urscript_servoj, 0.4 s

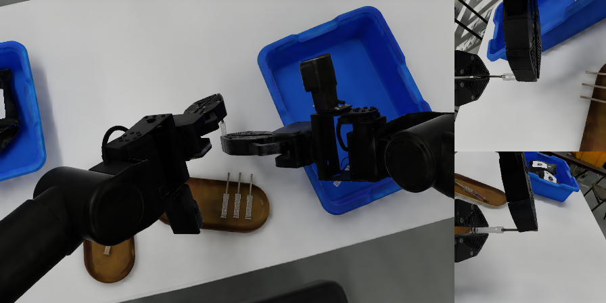R joints -36 -37 71 -70 -92 20 10, 439 -58 106, 33 70 -63, 22 -71 -67, 8. L joints -54 22 -91 -70 -76 -10 -20, 500 -50 137, 46 -50 -73, 26 86 -43, 3. Camera 255 -4 1021, 18 -5 -98, -25 -97 0
servoj([-0.6261, -0.6457, 1.2360, -1.2295, -1.6062, 0.3574, 0.1776]) # right
rq_move(236) # right
servoj([-0.9477, 0.3824, -1.5889, -1.2227, -1.3230, -0.1781, -0.3427]) # left
rq_move(249) # left

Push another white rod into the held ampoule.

rq_move(255) # right
servoj([-0.9324, 0.3950, -1.5932, -1.2489, -1.3317, -0.1601, -0.3547]) # left
rq_move(255) # left
